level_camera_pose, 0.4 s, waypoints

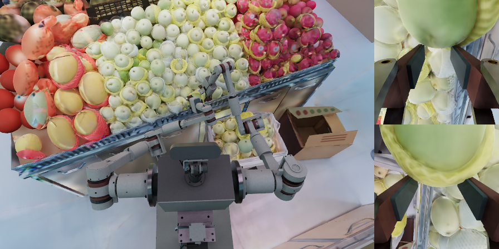R 79 1179 805, -20 97 15, -47 -22 85, 52. L -9 1168 756, -29 75 60, 27 66 -70, 34. Camera 2222, -1 89 46, 100 2 0
R520795451480597515453478585052 L498792439471575560527566430034

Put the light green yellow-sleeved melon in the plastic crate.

R523796448486599509455485588052 L502794437480580556529560426034
